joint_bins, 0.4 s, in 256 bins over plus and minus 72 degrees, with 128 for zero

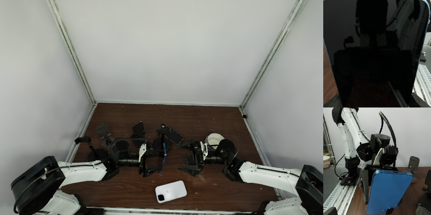R joints 46 84 36 47 -45 1, 187 -32 251, -2 100 -1, 100 2 -2, 88. L joints -44 84 30 40 41 -1, 197 56 180, 7 -98 -18, -98 -10 19, 71. Camera -124 49 876, 69 0 -72, 3 -100 2

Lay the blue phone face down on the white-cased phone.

128 128 128 128 128 128 255 128 130 129 131 129 128 164
